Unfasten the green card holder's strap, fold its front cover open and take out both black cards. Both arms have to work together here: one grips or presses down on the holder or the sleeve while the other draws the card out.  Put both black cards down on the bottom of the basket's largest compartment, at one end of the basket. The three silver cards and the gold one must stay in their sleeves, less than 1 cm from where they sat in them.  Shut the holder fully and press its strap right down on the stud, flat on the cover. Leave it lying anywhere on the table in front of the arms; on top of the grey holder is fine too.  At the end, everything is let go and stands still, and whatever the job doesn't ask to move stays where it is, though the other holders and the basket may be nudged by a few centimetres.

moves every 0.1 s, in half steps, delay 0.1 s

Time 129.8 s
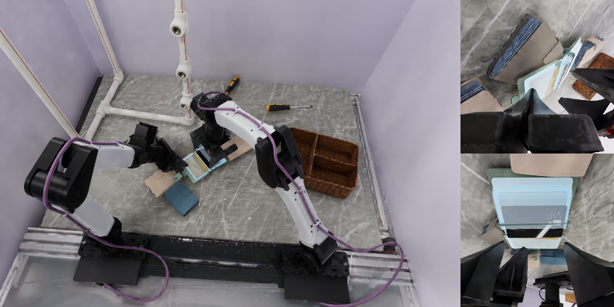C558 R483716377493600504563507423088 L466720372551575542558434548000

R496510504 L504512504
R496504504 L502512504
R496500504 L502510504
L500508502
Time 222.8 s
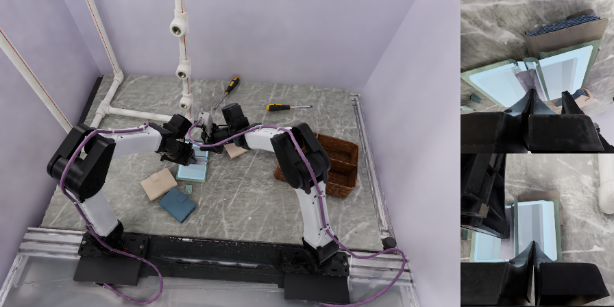C558 R476717388414550511513501599000 L472722376511595531525467591000

R502504498 L493500505
R502504498 L493500505
R502504498 L493500505
R502504498 L494500503
R502504498 L494500503
R502504498 L494500503
R502504498 L494500501
R502504498 L494500501
R502504498 L494500501
R502504498 L494500501
R502504498 L494500501
R502504498 L494500501
R502504498 L494502501
R502504498 L496502502
R502504498 L496492498
R502504498 L496482496
R502504498 L492480481487496507500
R502504498 L489478465475494510500
R502504498 L493482463473496507500
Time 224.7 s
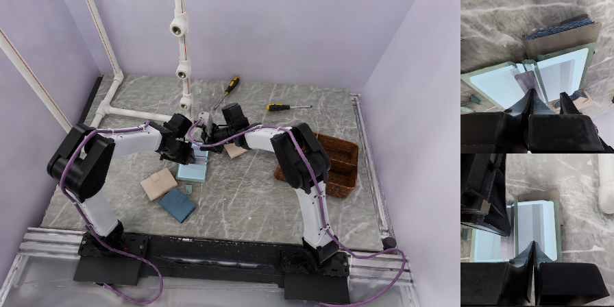C558 R476717388414551511513501599000 L471721377507595531525468591000

R500502496 L499492452468496503500
R499500494 L502500438462498500500
R499500494 L506500438464498497500
R499500494 L510506443469500493500
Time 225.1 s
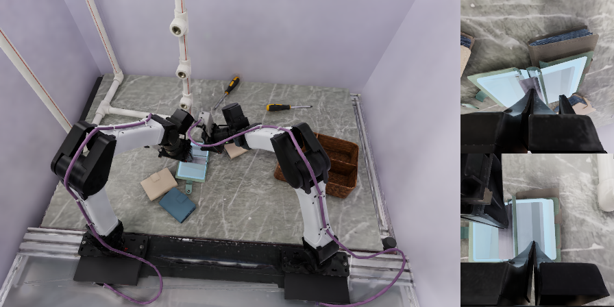C558 R477718388415551511514501599000 L469720377500596526524474594000

R499500494 L511512445473500491500
R499500494 L511516447475502492500
R499500494 L513520447475502492500
R498500496 L513524447475502490500
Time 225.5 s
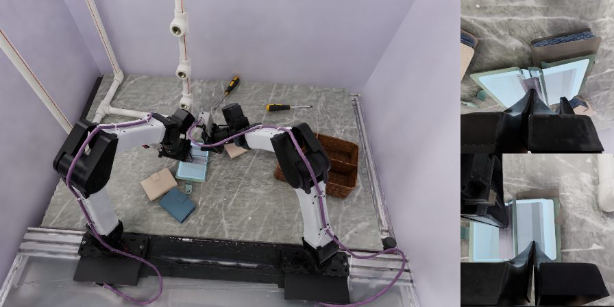C558 R477718388415551511514501599000 L469721376499597524523477595000

R498502496 L513528447477504490500
R500502496 L513524447477504490500
R500502496 L513524445477504490500
R500504496 L513522445477504490500
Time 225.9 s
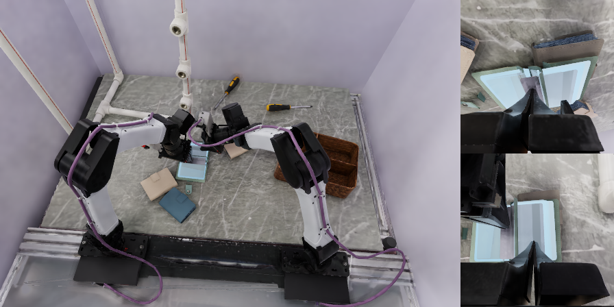C558 R477717388414550511513501599000 L468722376498597523523478595000

R500504496 L513522445477504490500
R500504498 L513520445477504490500
R500504496 L513520445477504490500
R502504496 L513520447477504492500
R502504498 L513518447477504492500
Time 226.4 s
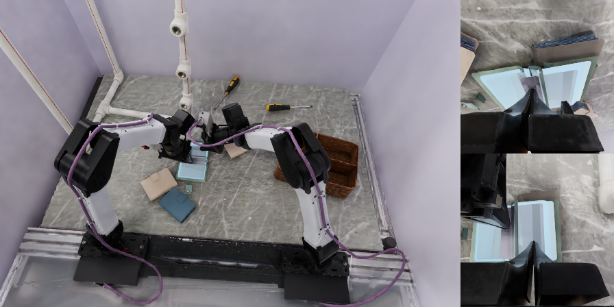C558 R476717388414550511513501599000 L468722376498597523522478595000

R502504498 L513518447477504492500
R502504498 L513518447477504492500
R500504498 L513518447477504492500
R500504498 L513518447477504492500
R500504498 L513518447477504492500
R502504498 L500500500500500500500
R502504498 L500500500
R500504498
R502504498 L500502496
R502504498 L500494496
R500504498 L500486496
R500504498 L503478494
R500504498 L503470494
R502504498 L503470486496502498500
R500504498 L506472478496502496500
R500504498 L509474471495502491500
R502504498 L510474461493504489500
R500504498 L511476453493504487500
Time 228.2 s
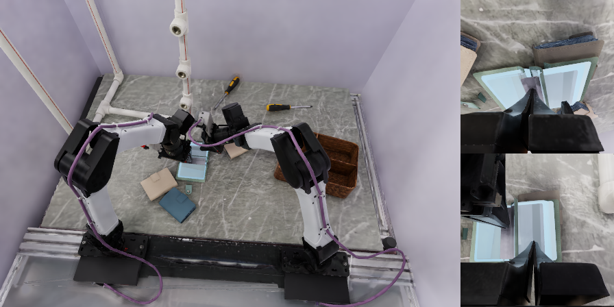C558 R476717388414550511513501599000 L468722376498597523522478595000

R500504498 L513476451491506487500
R500504496 L519476454491506485500
R500504496 L522476462491506485500
R500504496 L521476466493506485500
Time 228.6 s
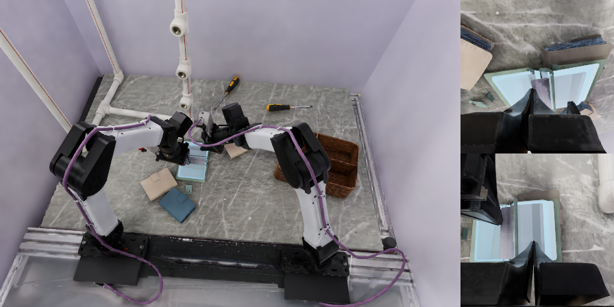C558 R477717388414550511513501599000 L467722373497597522522479595000

R500504496 L523480470493506485500
R500504496 L523484472493506485500
R500504496 L523488474493506485500
R500502496 L524492476495506485500
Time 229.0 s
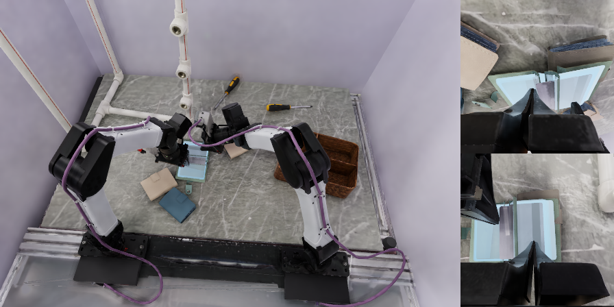C558 R477717388415551511513501599000 L466722372498598521522480596000

R500502496 L524490476495506485500
R500502496 L526488476495506485500
R500502496 L524486476493506485500
R500502496 L524486476493506485500
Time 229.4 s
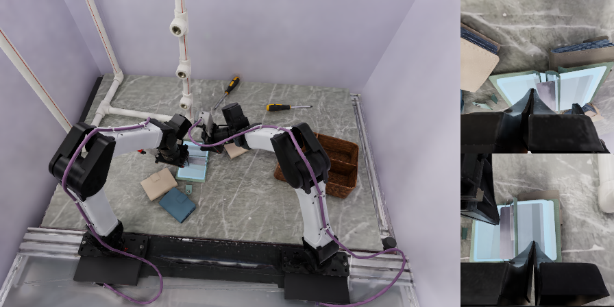C558 R477717388414551511513501599000 L466723372498598521522480595000

R500502496 L524486476493506487500
R500502496 L527486474493506485500
R500502496 L522486478493504487500
R500502496 L520486482495504489500
R500502496 L517486490499504492500
R500502496 L511488495
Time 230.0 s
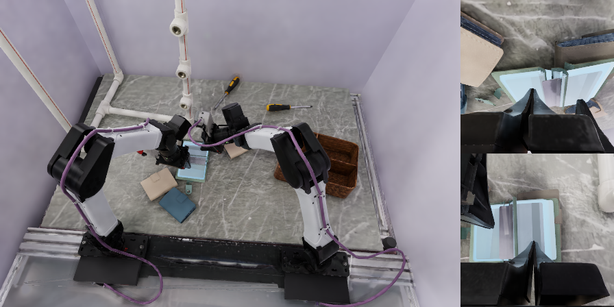C558 R477718388415551511513501599000 L468723370502598519522481596000

R500502496 L504490500
R500500496 L499492506
R498500496 L499494508
R498502496 L499498508
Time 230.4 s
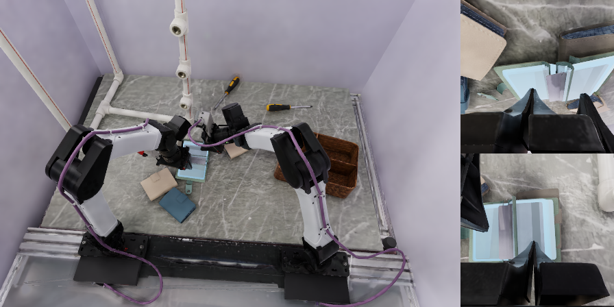C558 R477718388415551511514501599000 L469721368505598518523482596000

R498500496 L499498506
R498500496 L499498506
R498500496 L499498506
R498500496 L499498506
R498500496 L499498506
R498500496 L499498506
R498500496 L499498506
R498500496 L499498506
R498500496 L502498504
R498500496 L502498504
R498500496 L503492508514500497514
R498500496 L503486512527500495509
R498500496 L505482515539502492516
R498500496 L505484513543502490506
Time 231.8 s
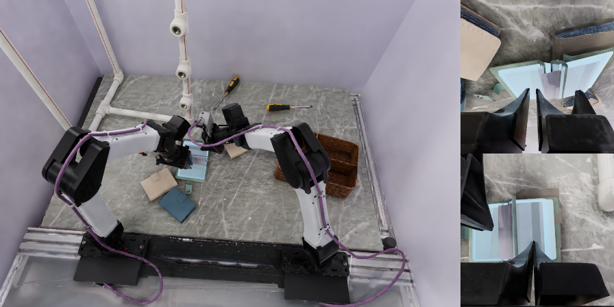C558 R477718388415551511514501599000 L469720369505597522523477595011

R498500496 L506486517545502488514
R499500494 L508486523547502488509
R498500496 L509484527547502488515
R498500496 L513480529549504489510
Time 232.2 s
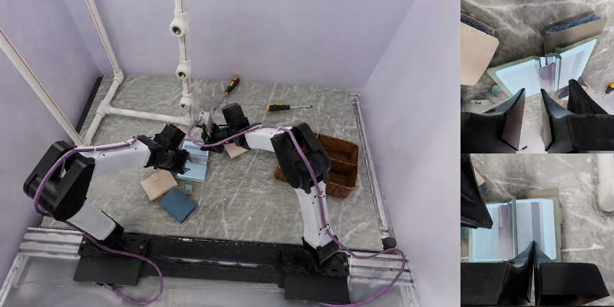C558 R477718388415551511514501599000 L469718369510591541522458588024

R498500496 L512482525537502491507
R498500496 L510488521527502495500
R498500496 L510494521517502496500
R499500494 L506508517510502499500
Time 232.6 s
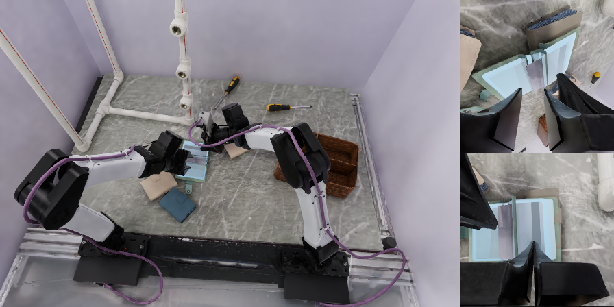C558 R477718388415551511514501599000 L470716372514581557520442579033

R499500494 L503518510
R499500494 L499526510
R498500496 L497534508
R498500496 L497536508
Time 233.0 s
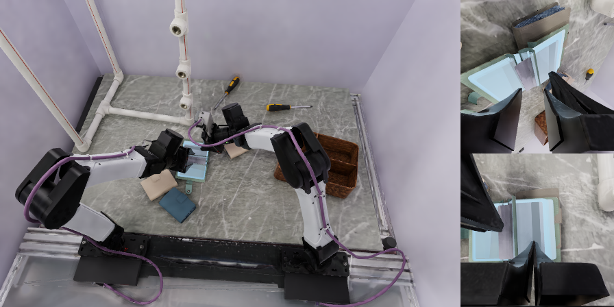C558 R477718388415551511514501599000 L471715375516579560520438576033

R498500496 L497532508
R498500496 L497526510
R498500496 L497522514
R498500496 L496518516
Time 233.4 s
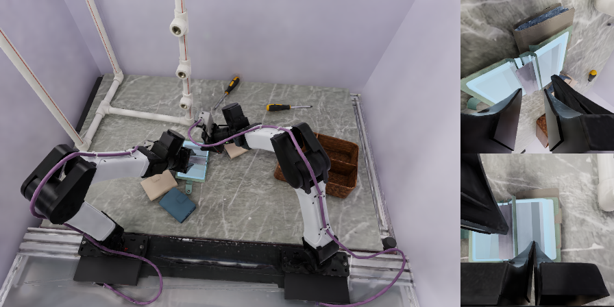C558 R477718388415551511514501599000 L472717375516579559521439576033

R498500496 L496514520
R498500496 L500510522
R499500494 L504506524
R499500494 L507502527
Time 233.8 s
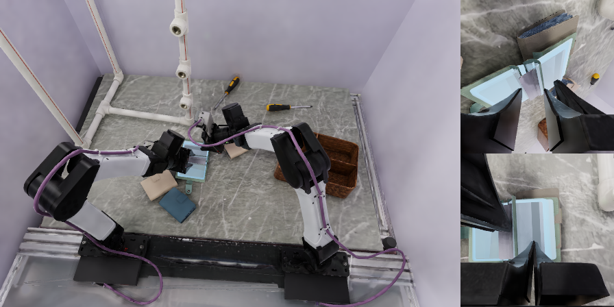C558 R477718388415551511514501599000 L471719376514580558522440577033

R498500496 L507500527
R498500496 L507500527
R498500496 L508502523
R499500494 L508502519
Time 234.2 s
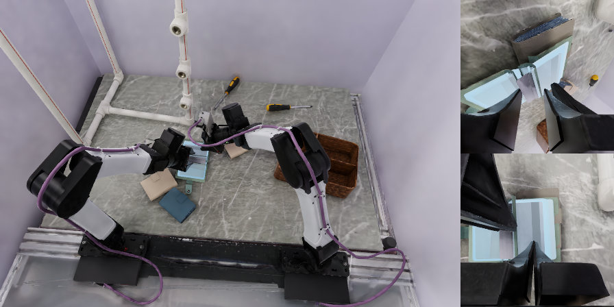C558 R477718388415551511514501599000 L471719378513580558522440577033

R498500496 L508500519
R498500496 L508500517
R499500494 L508500517
R499500494 L508500517
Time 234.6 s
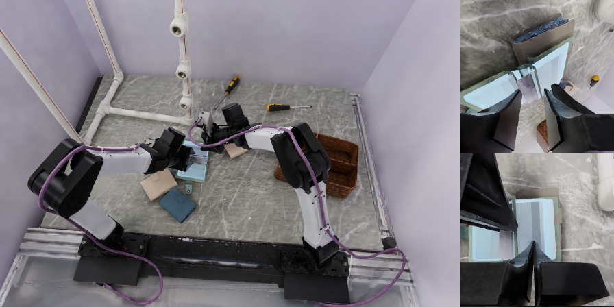C558 R477718388415551511514501599000 L471719378513580558522440577033

R498500496 L506498517
R498500496 L505498509
R499500494 L506496505
R499500494 L504496504
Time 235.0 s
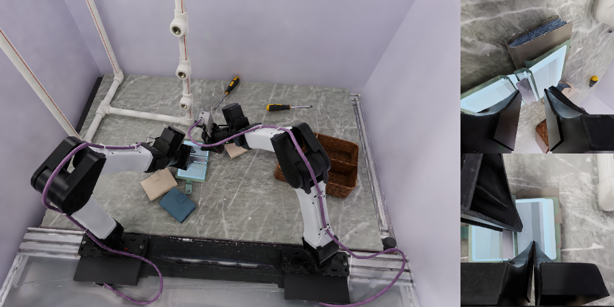C558 R477718388415551512514501599000 L471720380514580558522440577033

R499500494 L504496504
R499500494 L504496502
R497500494 L502496502
R497500494
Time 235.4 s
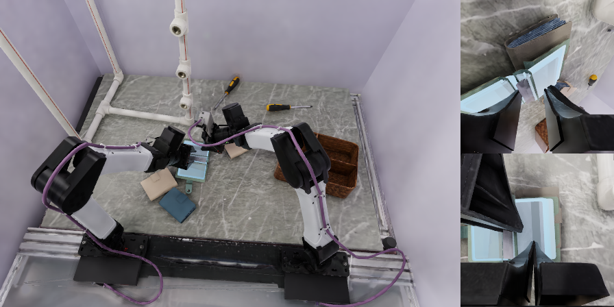C558 R477718388415552512514501599000 L472719380515579559522439576033

R497500494
R498498496
R498498496 L500498504
R498498496 L501498506
R497498494 L501498510
R497498494 L501498514
R497498494 L502496516
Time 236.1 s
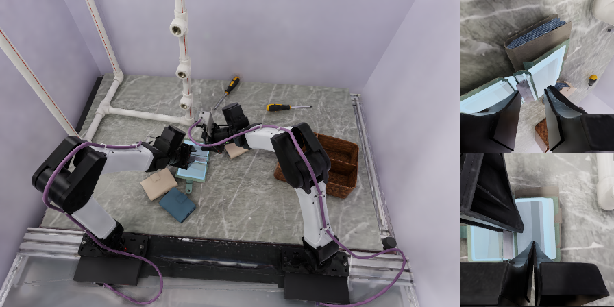C558 R477718388415552512514501599000 L472720380515580558522440577034

R498498496 L502494518
R498498496 L500492518
R496498496 L500492518
R497498494 L500492516504498498500
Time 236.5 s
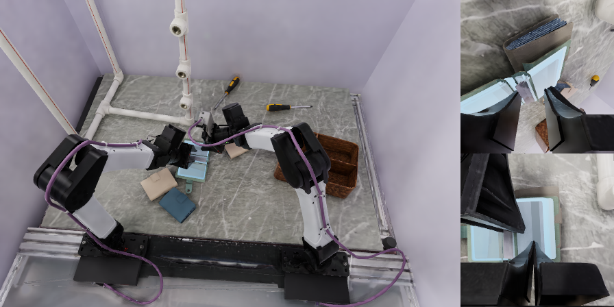C558 R477718388415552512514501599000 L472720380515581557523441578034

R497498494 L500492516506496499500
R496498496 L500492518506496499500
R497498494 L500492516506496499500
R497498494 L500492516506496499500
R496498496 L500492516506496499500
R498498496 L500492516506496499500
R498498496 L500492516506496499500
R496498496 L501492514506498499500
R497498494 L501490514506498499500
R497498494 L501490514506498499500
R497498494 L499490510506496499500
R497498494 L500492504506498497500
R497498494 L498492498506498499500
R498498496 L497494494506498499500
R498498496 L497492490506498499500
R497498494 L497490488506498499500
R497498494 L496488483506498499500
R497498494 L496488482506498499500
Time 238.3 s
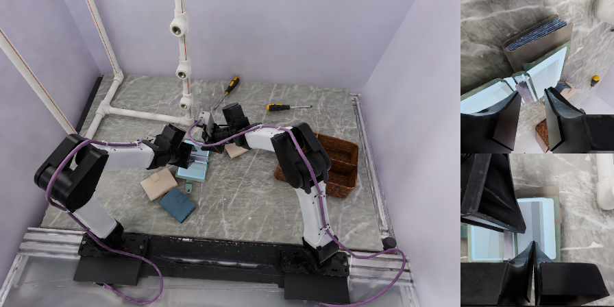C558 R477718389415552512514501599000 L472720381516581557523441578034

R499498494 L496490482
R497498494 L494492481
R497498494 L494492483
R497498494 L495492487
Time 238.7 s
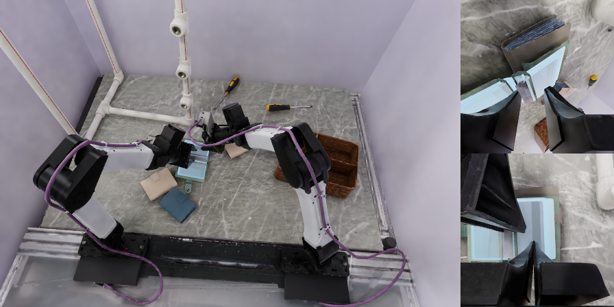C558 R477718389415552512515501599000 L472719381516580558522440577034

R499500494 L495494491
R499500494 L498498496
R499500494 L500502498
R497498494 L502502502
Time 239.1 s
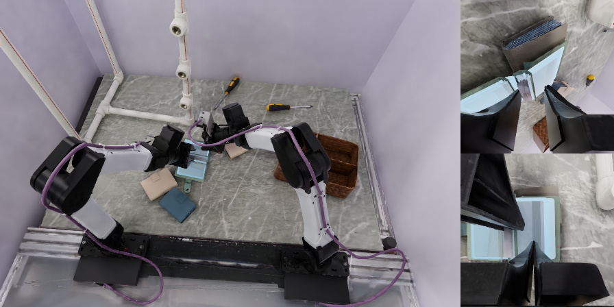C558 R477718389415552512515501599000 L471718381515579560521438576034

R497500494 L504502504
R497500494 L503502506
R499500494 L505500507
R499498494 L505500507
R499500494 L503500506
R498500496 L505500507
R498500496 L505500507
L504500504
L504500502
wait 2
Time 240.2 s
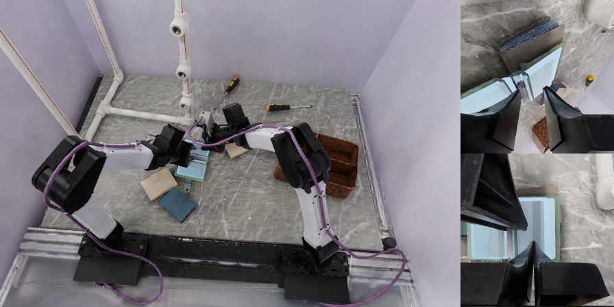C558 R477718389415551512515501599000 L472718382515579560521438576034

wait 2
L502502496
R500504498 L502502496
R500508498 L502502496
R500508498 L502502498
R500508498 L502502500
R500508498 L502502502
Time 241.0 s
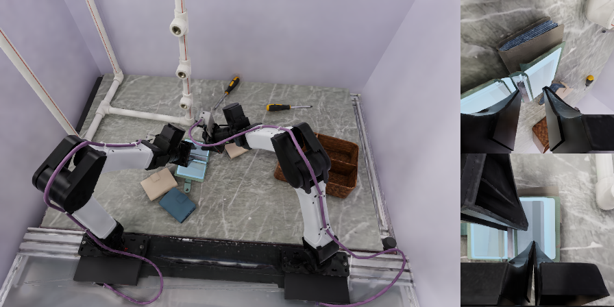C558 R477718389415551512514501599000 L472718382515579560522439576034

R500508498 L502502504
R500508498 L502502504
R500508498 L502502502
R500508498
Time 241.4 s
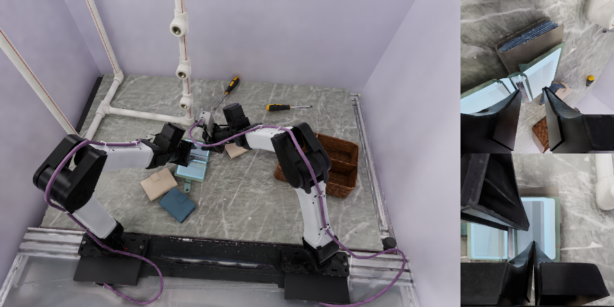C558 R477718389415551512514500599000 L472718383515579559522439576034

R500508498
R500508498
R500508498
R500508498
R500508498
R500508498
R500508498
R500508498
R500508498
R500508498
R500508498 L499502494
R500508498 L499502486
R500508498 L498502480
R500508498 L497502472
R500508498 L493494465
R500508498 L492486457
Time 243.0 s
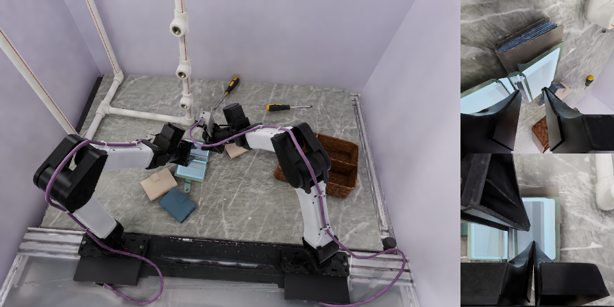C558 R477718389415551512514500599000 L472718382516579560521438576034

R500508498 L486484452
R500508498 L481488448496498504500
R500508498 L470516439489496509486
R500508498 L464540432485496513486
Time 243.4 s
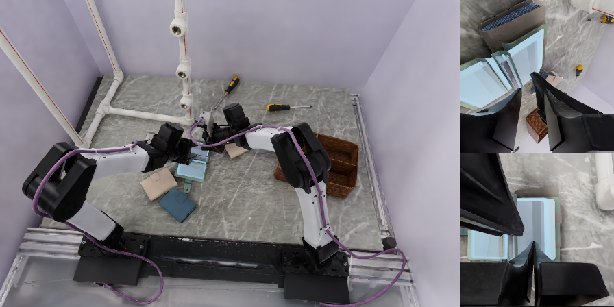C558 R477718389415551512514500599000 L474711381521574564518432571032

R500508498 L460554432482496516480
R500508498 L458556432482496516489
R500508498 L460550436485496515482
R500508498 L462546436487496513489
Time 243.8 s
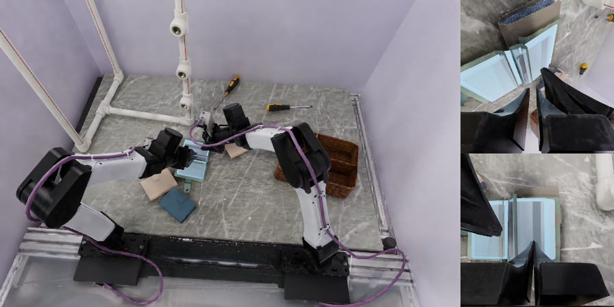C558 R477718389415551512514500599000 L473713376521575563519434573008

R500508498 L465540446489496513495
R500508498 L468534457489496513500
R500508498 L471538469491496513500
R500508498 L471544471491496513500
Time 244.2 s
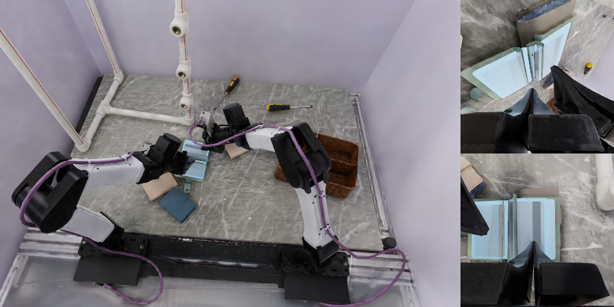C558 R477718389415551512514500599000 L472714373521576562519435573000

R500508498 L471552469491496513500
R500508498 L469560469489496513500
R500508498 L469564467489496515500
R500508498 L469564467487496515500
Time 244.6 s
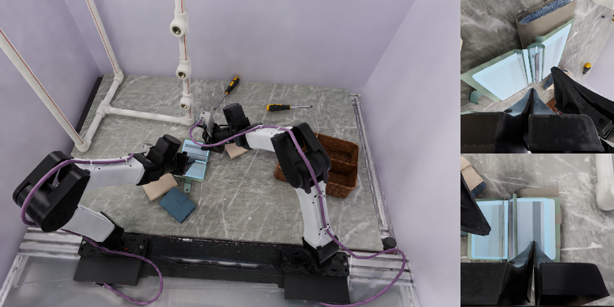C558 R477718389415551512514500599000 L472716373521575563518434573000

R500508498 L471558469489496515500
R500508498 L471554469489496513500
R500508498 L471554467489496515500
R500508498 L471554465489496515500
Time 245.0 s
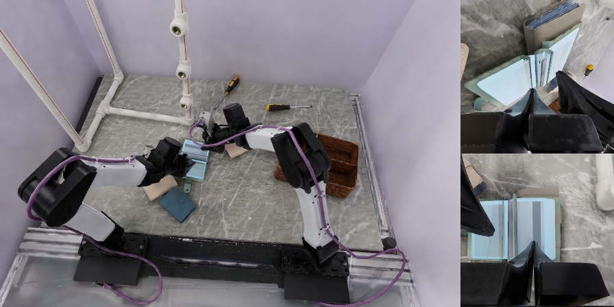C558 R477718389415551512514500599000 L472719373521575563518434573000

R502496498 L471552465487496515500
R502484500 L469548465487498515500
R504474500498500500514 L467544467487496515500
R506462503498502500505 L467544467487496515500
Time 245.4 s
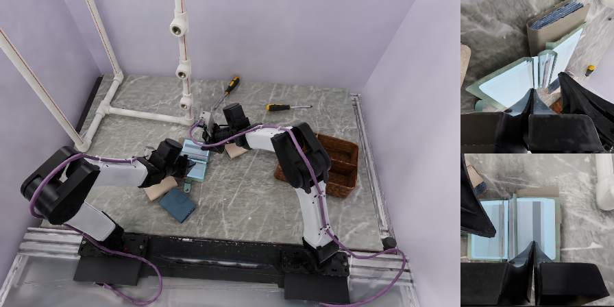C558 R477718389415551512514501599000 L473720373521574563518433572000

R518454502485508505511 L467544465487498515500
R525446508479514508500 L467544465487498515500
R525446506477516510507 L471540469487498515500
R529442513475520514511 L478528478491498511500
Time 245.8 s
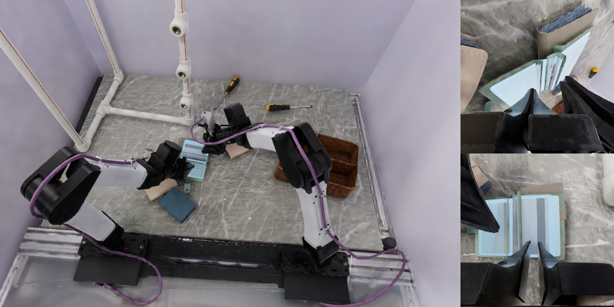C558 R479718387415552509515508598011 L471722371520576562519435574000

R525440512477520514511 L480526480491498511500
R521436514478518516508 L480524480491498511500
R516436518487516515500 L482524482491498509500
R508434519482518516509 L487518487493500507500
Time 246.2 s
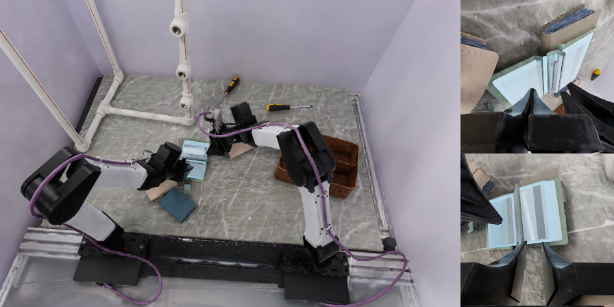C558 R484719385415553508524526594022 L470723370517577561519437575000

R492418525484518523509 L497508494
R483410533479520526514
R481410534477522528508
R480410536473522532514
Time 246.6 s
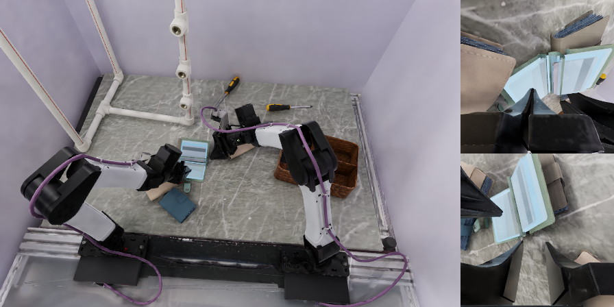C558 R488721383417555507535543583035 L468725369515579560520439576000

R476410536473522532509
R474408538473522534515
R474406540475524532509
R476408544475524532514
